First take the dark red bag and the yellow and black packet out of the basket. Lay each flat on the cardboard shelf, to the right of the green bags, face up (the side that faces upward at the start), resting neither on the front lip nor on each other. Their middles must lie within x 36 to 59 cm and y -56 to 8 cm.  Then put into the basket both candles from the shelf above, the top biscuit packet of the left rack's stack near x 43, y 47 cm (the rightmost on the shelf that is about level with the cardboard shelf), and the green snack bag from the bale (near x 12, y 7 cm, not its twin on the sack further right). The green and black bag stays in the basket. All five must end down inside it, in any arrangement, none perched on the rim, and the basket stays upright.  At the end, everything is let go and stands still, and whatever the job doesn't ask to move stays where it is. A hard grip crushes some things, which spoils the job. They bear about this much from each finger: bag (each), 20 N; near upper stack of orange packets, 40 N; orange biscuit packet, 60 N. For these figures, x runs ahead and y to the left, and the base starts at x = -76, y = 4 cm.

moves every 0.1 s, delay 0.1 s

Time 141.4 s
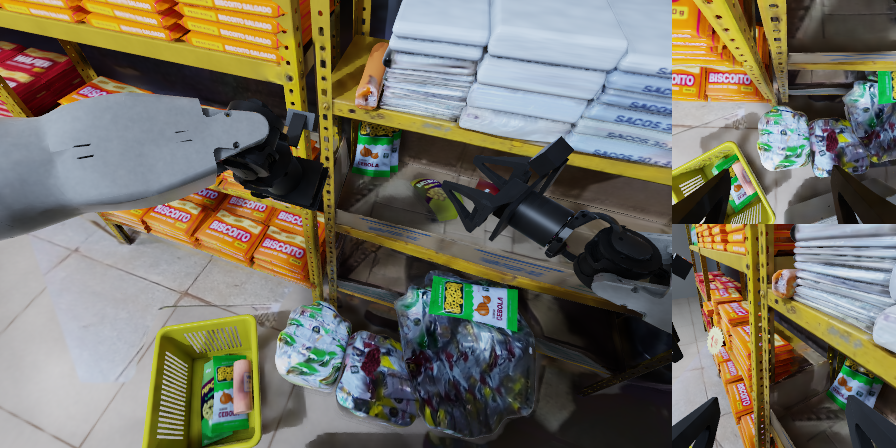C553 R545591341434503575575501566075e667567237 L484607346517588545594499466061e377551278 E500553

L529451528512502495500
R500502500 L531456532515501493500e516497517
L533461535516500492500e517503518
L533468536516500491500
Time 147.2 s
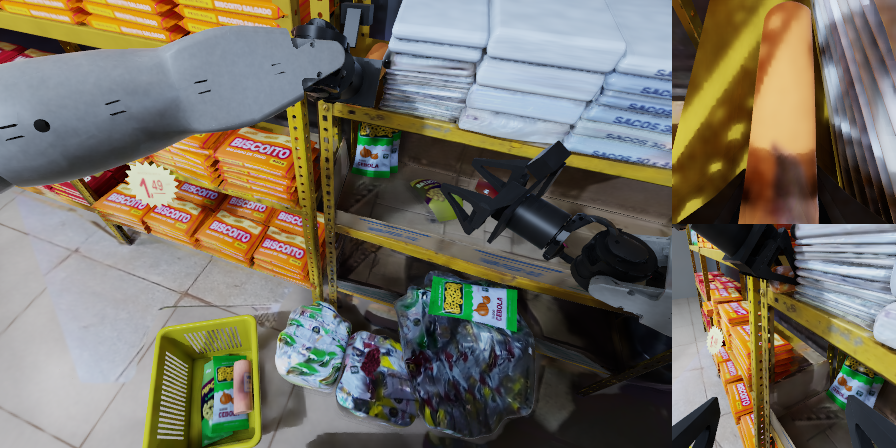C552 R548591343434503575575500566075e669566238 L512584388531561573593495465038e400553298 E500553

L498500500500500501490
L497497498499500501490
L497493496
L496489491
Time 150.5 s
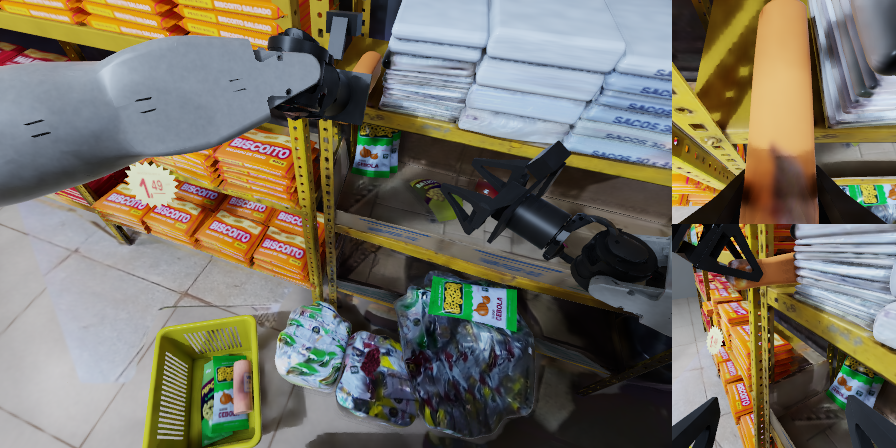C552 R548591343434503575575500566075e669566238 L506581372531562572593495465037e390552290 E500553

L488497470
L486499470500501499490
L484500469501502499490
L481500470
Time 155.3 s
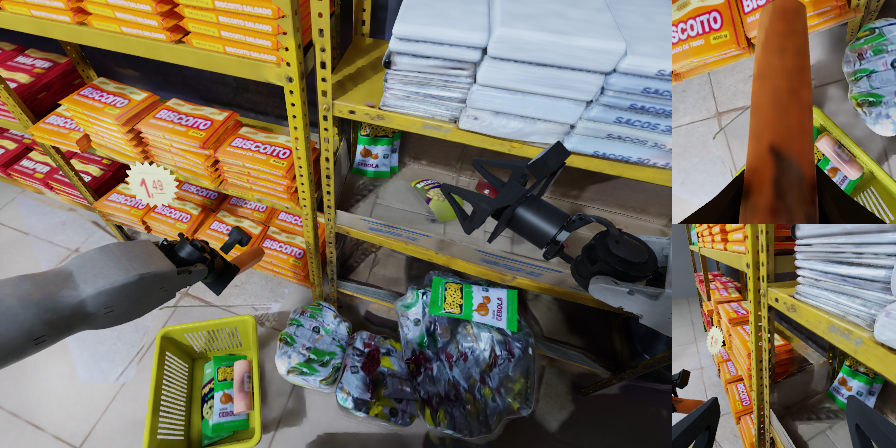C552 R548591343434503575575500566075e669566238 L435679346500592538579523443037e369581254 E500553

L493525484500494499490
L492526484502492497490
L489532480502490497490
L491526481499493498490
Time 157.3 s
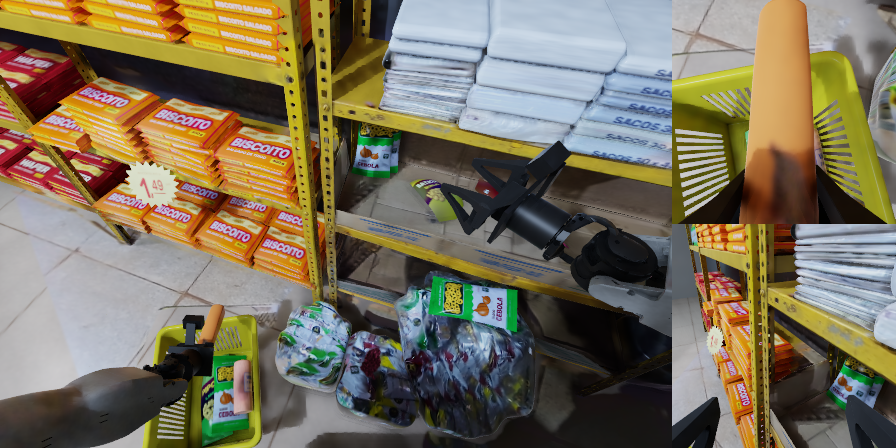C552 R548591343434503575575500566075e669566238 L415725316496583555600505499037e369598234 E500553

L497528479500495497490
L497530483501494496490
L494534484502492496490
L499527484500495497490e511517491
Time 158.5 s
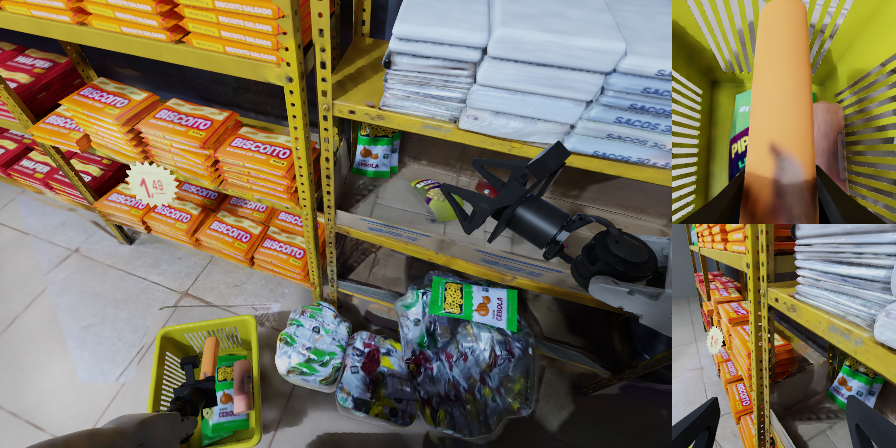C552 R548591342434503575575500566075e669566238 L409760305494581558599496517037e384619230 E500553

L509528494
L509533495
L502538495
L506525497
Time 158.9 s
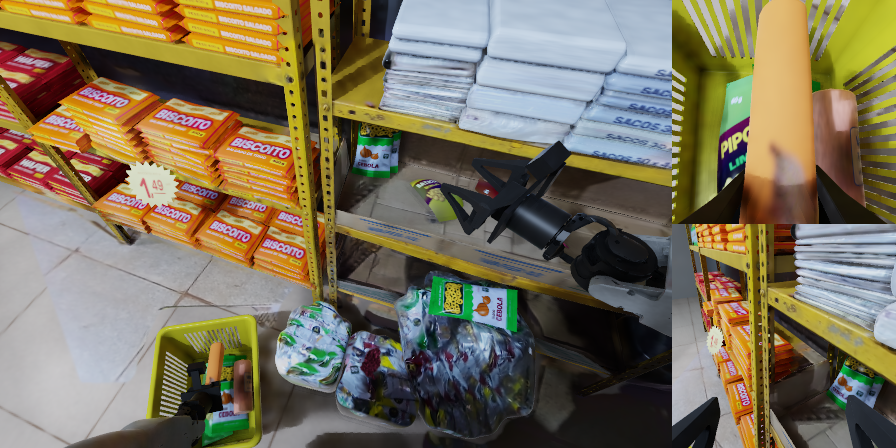C552 R548591342434503575575500566075e669566238 L410772304494581559599495516037e394628231 E500553

L508521497
L508520498
L498520497
L503513496
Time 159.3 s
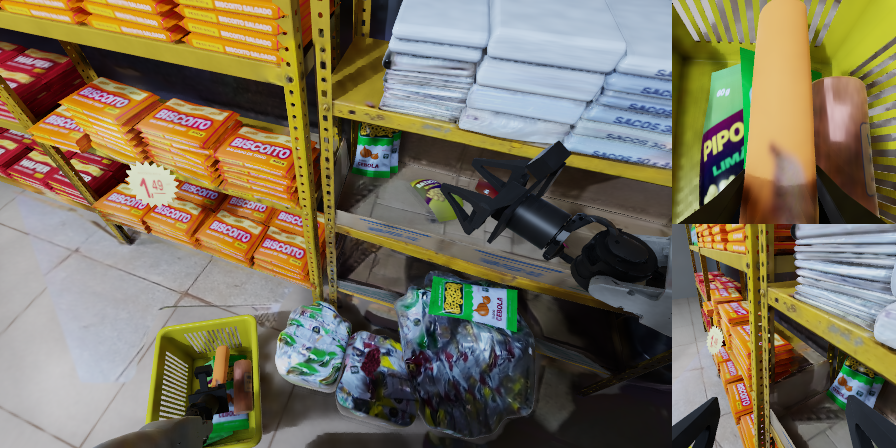C552 R548591342434503575575500566075e669566238 L412780304495581559599495516037e404636232 E500553

L505510496
L504510496
L500510497
L502507497
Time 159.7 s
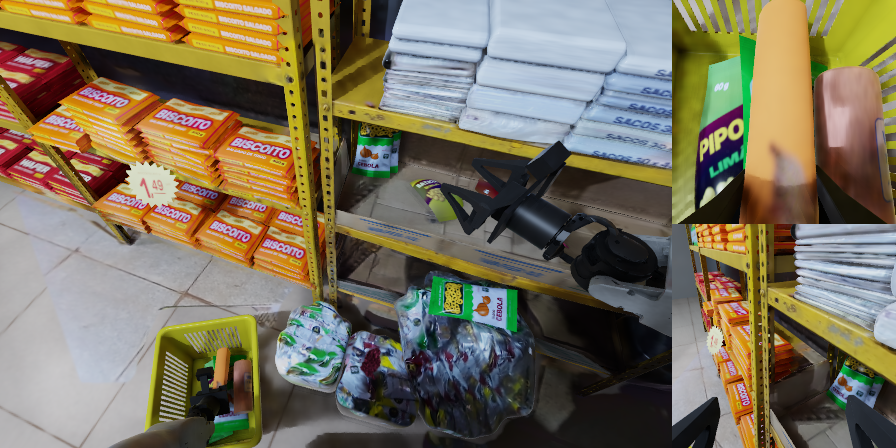C552 R548591342434503575575500566075e669566238 L411784304495581559599495516037e410639233 E500553

L503507495
L503508494
L502510494
L503510494
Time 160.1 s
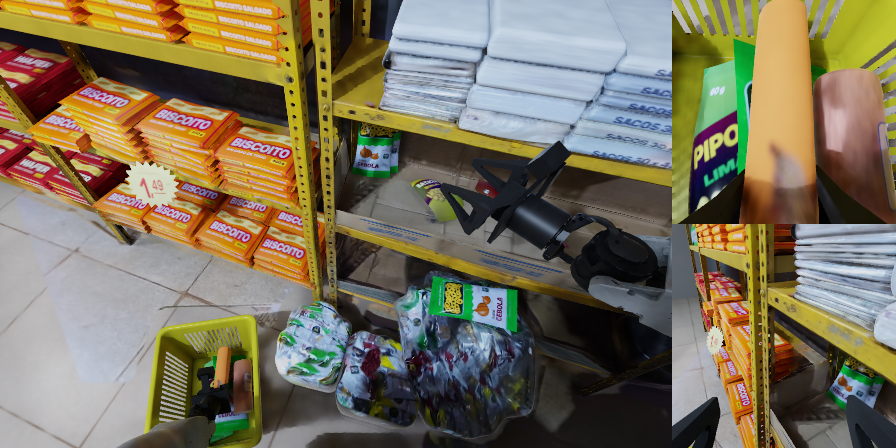C552 R548591342434503575575500566075e669566238 L412787306495579561599494515037e415641233 E500553

L503507493
L503505492497499500490
L502504492497499500490
L501504492497499500490
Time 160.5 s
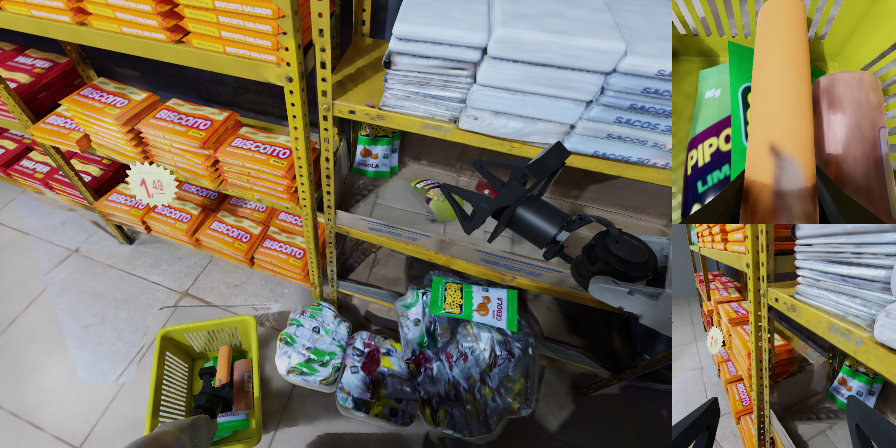C552 R548591342434503575575500566075e669566238 L412787306495579561599494516037e419643234 E500553

L501504492497499500490
L501503492497499500490
L501503492
L500502492
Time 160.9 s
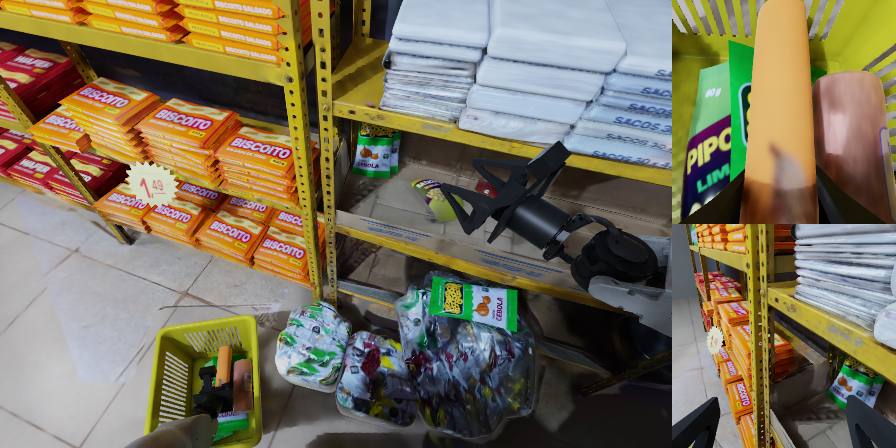C552 R548591342434503575575500566075e669566238 L412788306495579561598494516037e419643234 E500553

L501502493
L500502493
L500502494
L501501494
L501501494
L500501495
L499501495
L501501495
L500501495
L500501495
L501501495
L501501495
L501500495
L500500495
L499501495
L500501495
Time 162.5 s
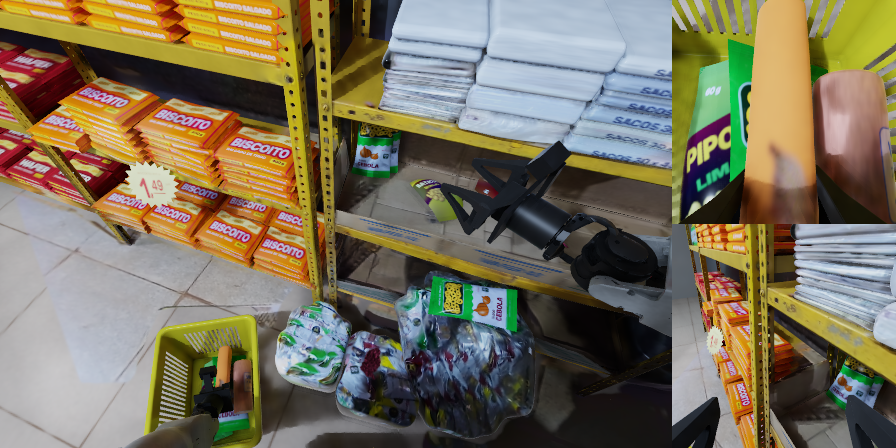C552 R548591343434503575575500566075e669566238 L412788306494580560598495517037e419643234 E500553

L501500495
L500501495499500500514
L499501495499500500511
L499498499501500500508
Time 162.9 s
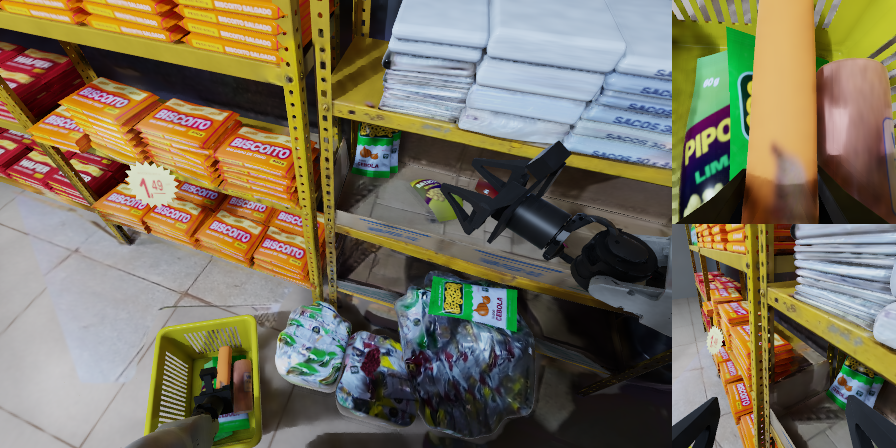C552 R548591342434503575575500566075e669566238 L412789304494582557598495517043e419643234 E500553

L499493508503500500500
L499493511
L498494509
L499486504
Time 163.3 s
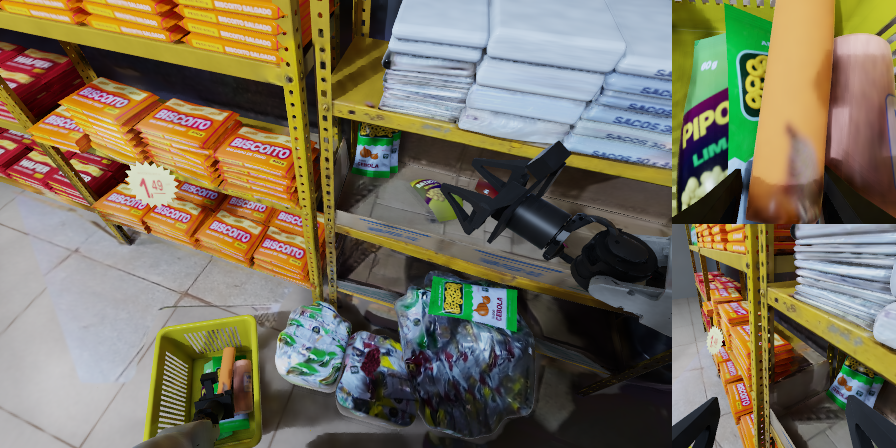C552 R548591342434503575575500566075e669566238 L413790302495582557598495517047e418643233 E500553

L499479498
L493470493
L488466491
L488461492
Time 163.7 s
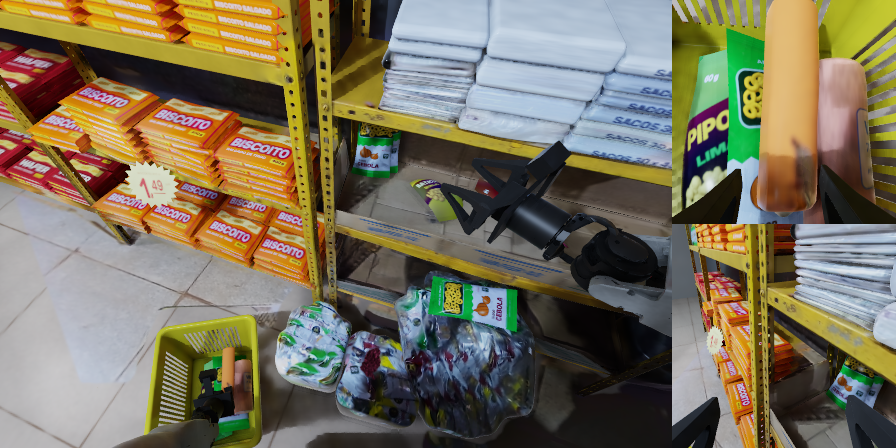C552 R548591343434503575575500566075e669566238 L414782302494581558598494518047e407637231 E500553

L494472495
L496468496
L499478498
L507487500
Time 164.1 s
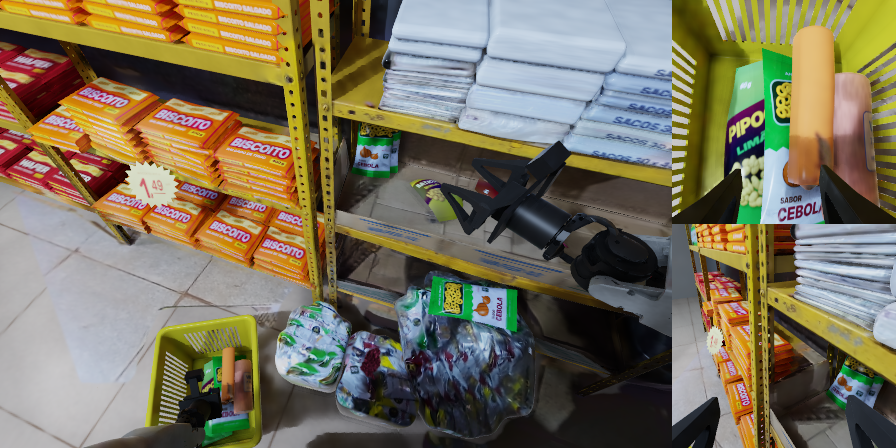C552 R548591342434503575575500566075e669566238 L410771299493581558598495519047e393628229 E500553

L497497501
hold
L503499500
L503499500
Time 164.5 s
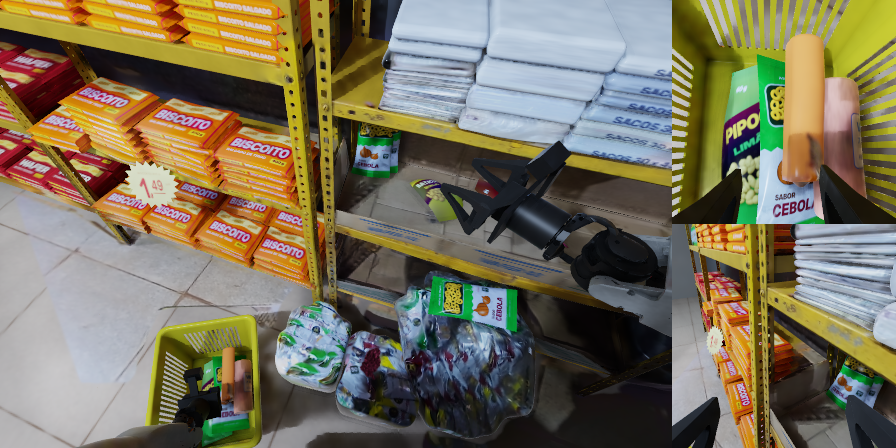C552 R548591342434503575575500566075e669566238 L410769300494581558598494518047e390626229 E500553

L503499500
L502499500
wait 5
L499480499498500500500
L499475499
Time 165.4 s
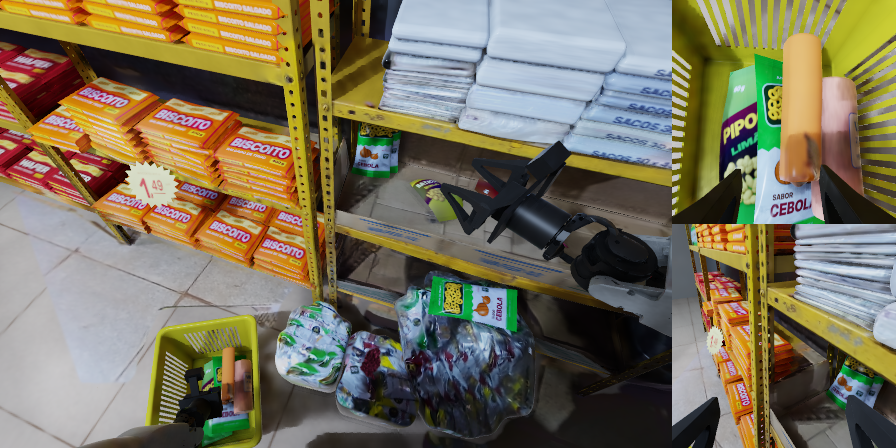C552 R548591342434503575575500566075e669566238 L411769299494581558598495518047e389625229 E500553

L496460502498501500500
L488469502
L492457505498501501500
L494448506497501501500
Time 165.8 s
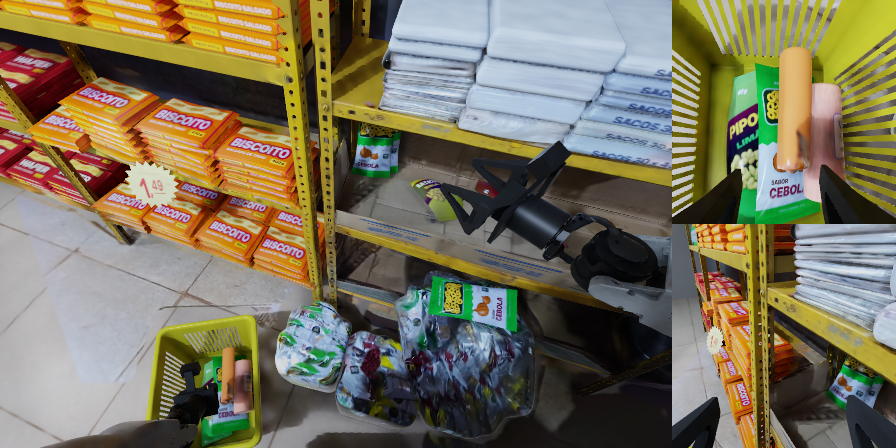C552 R548591342434503575575500566075e669566238 L410757299493583555598496518047e380616228 E500553

L505437514
L497436523501501502500
L498440530503502502500
L503444532504504501500
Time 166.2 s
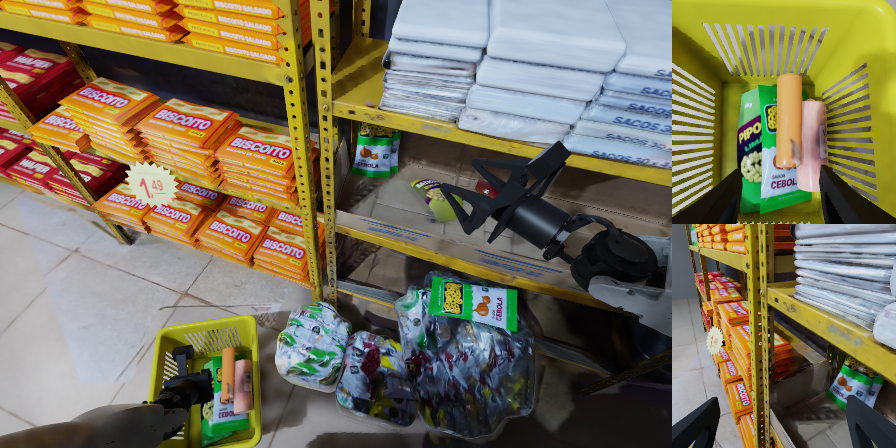C552 R548591342434503575575500566075e669566238 L411733306494584554599498515047e370602229 E500553

L506447535505504501493
L508449539506504501493
L510450540507504501492
L510450540507504501500e495488502
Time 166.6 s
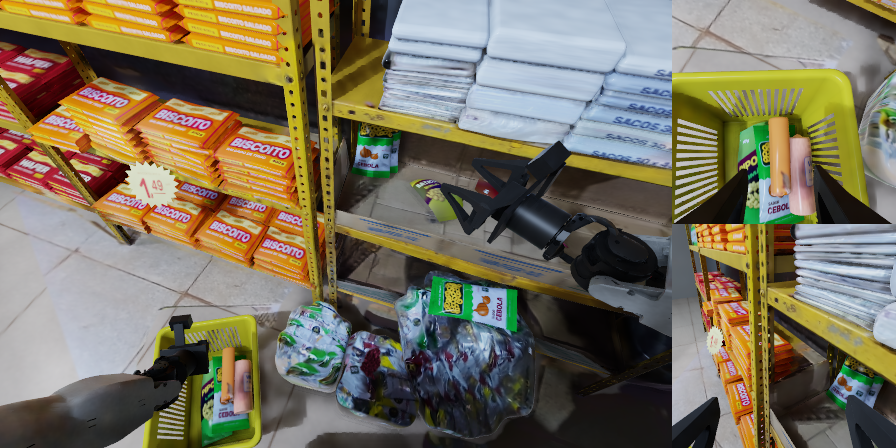C552 R548591343434503575575500566075e669566238 L415717318496580559599498510039e367594230 E500553

L509450539506504501494e496489502
L507452536506503502500
L508457531505504502494
L510453537506504501500
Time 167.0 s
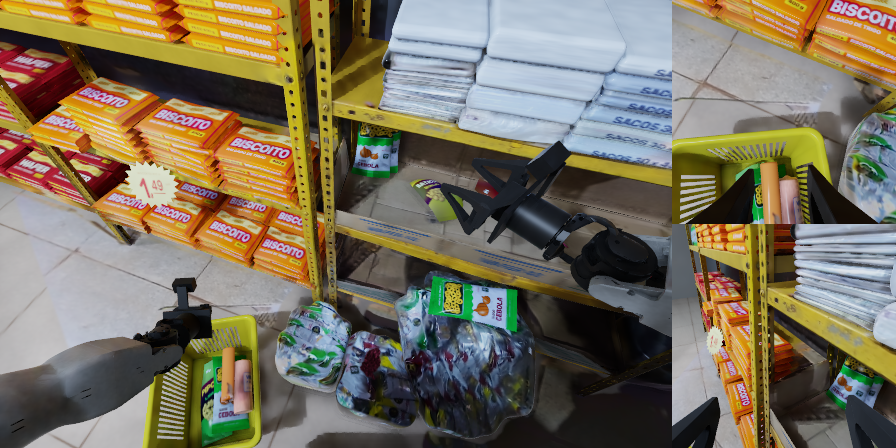C552 R548591343434503575575500566075e669566238 L419698334498575566600499504031e365591232 E500553

L510449541506504501494
L509447542507504501500
L509449539507504501493
L509451538507504501500
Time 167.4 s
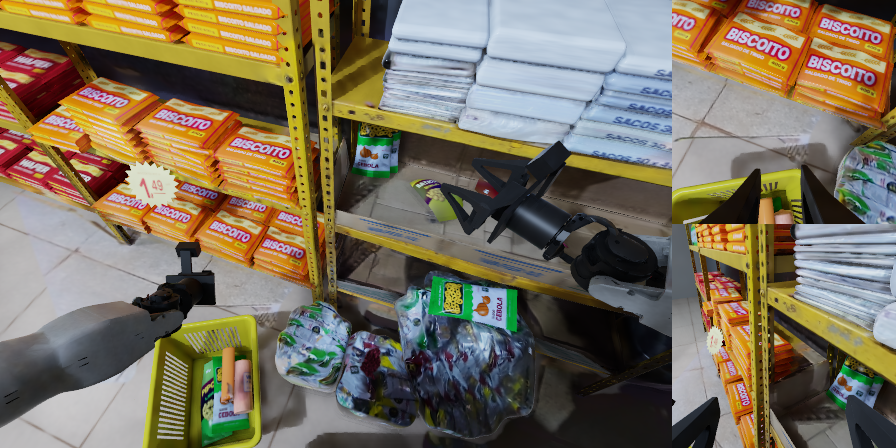C552 R548591343434503575575500566075e669566238 L424680350501569572600500498023e365588236 E500553

L510451538506504501494
L511450540506504501500
L513448540507505501494
L514450540507505501500
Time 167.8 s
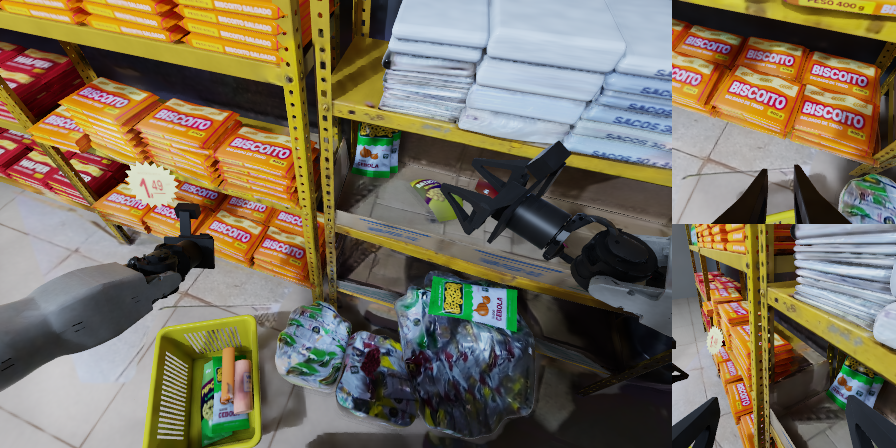C552 R548591343434503575575500566075e669566238 L426662364503563578600503493015e366586241 E500553

L513451539507504501495
L512451539507504501500e508502517
L512451540506504500500e509503519
L512455539505504500500
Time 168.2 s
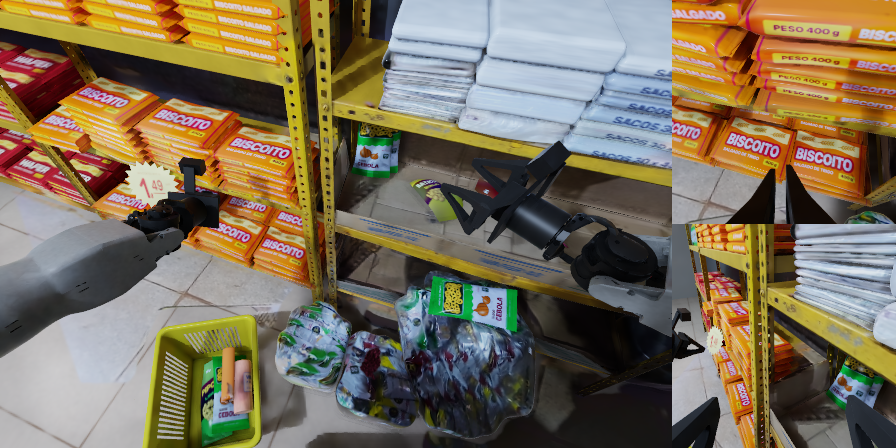C552 R548591343434503575575500566075e669566238 L431642380508555583599506487006e368586248 E500553

L513470535503503501495
L514476535502502501495
L514480535
L511486523
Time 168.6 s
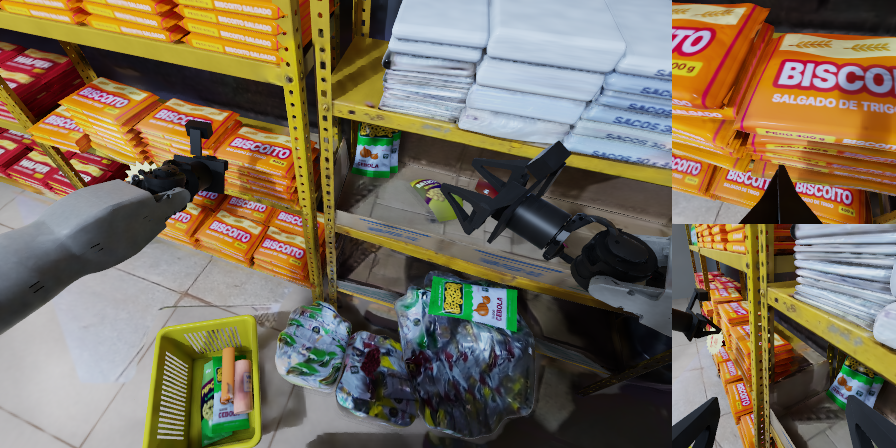C552 R548591343434503575575500566075e669566238 L436632394510553584598507484000e373588257 E500553

L511492524
L511497530499501500500
L511500536497500501500
L515497525
